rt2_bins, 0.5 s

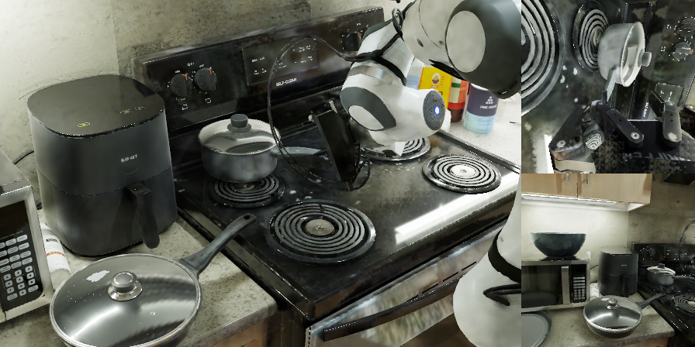R 598 -289 164, 85 -14 -50, 50 -1 86, 66. Camera -144 716 791, 58 -65 -50, -75 -67 0

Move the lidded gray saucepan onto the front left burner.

0 158 123 85 122 90 129 91
